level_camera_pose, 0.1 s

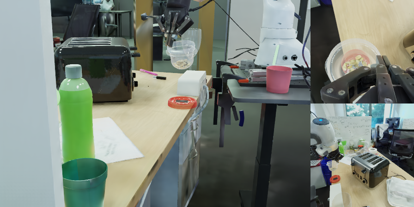R 45 148 1132, -23 90 -38, -85 1 52, 4. Camera 344, 0 29 96, 100 0 0
R511537533477590462415501552004

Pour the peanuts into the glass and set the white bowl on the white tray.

R517530543481593467414500550000
